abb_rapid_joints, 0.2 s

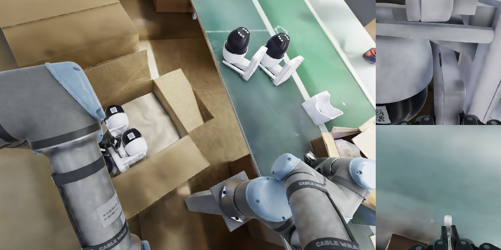R joints -149 -57 -163 -27 81 -161, -12 -590 74, 7 -40 -92, 98 18 -1, 8. L joints -92 -150 -107 -42 83 -9, 411 96 -273, -48 -11 -87, 17 -99 3, 25. Camera 133 44 736, 26 -33 -91, -41 -89 21
T_ROB_R: MoveAbsJ [-149.0,-57.5,-162.7,-27.5,81.3,-161.0], vmax, fine, tool0;
T_ROB_R: g_MoveTo 8.2;
T_ROB_L: MoveAbsJ [-91.8,-150.1,-107.0,-42.0,82.7,-9.3], vmax, fine, tool0;
T_ROB_L: g_MoveTo 25.1;

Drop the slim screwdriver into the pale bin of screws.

T_ROB_R: MoveAbsJ [-136.0,-39.2,-154.0,-58.2,76.7,-142.4], vmax, fine, tool0;
T_ROB_R: g_MoveTo 0.0;
T_ROB_L: MoveAbsJ [-91.7,-140.2,-110.4,-48.1,82.8,-9.3], vmax, fine, tool0;
T_ROB_L: g_MoveTo 0.0;
